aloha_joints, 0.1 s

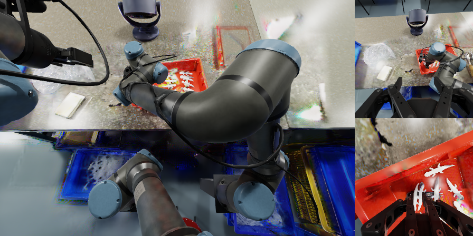R joints -40 -125 -88 -59 90 -26, 528 181 33, 0 0 -100, 97 -25 0, 25. L joints -46 -54 -109 -85 71 42, 381 306 428, 50 -1 -86, -3 -100 -1, 88. Camera 80 6 753, 37 1 -93, 1 -100 0
[-0.807, -0.946, -1.910, -1.476, 1.238, 0.726, 1.00, -0.691, -2.183, -1.536, -1.022, 1.575, -0.446, 0.29]

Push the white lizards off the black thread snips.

[-0.807, -0.946, -1.910, -1.476, 1.238, 0.726, 1.00, -0.691, -2.175, -1.536, -1.030, 1.575, -0.446, 0.00]
